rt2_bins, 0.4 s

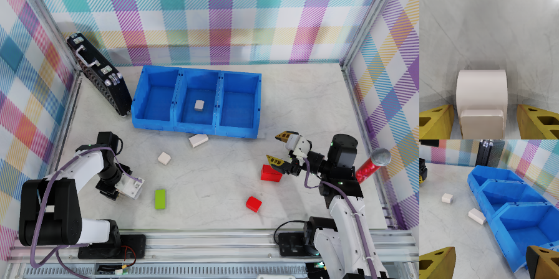R 230 -185 208, 53 82 -21, 84 -47 28, 59. L 192 307 16, 0 0 -100, -91 41 0, 52. Camera -165 -12 950, 50 1 -87, -1 -100 -2

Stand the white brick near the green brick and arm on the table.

0 128 128 128 128 128 128 97 129 129 128 128 127 129 113
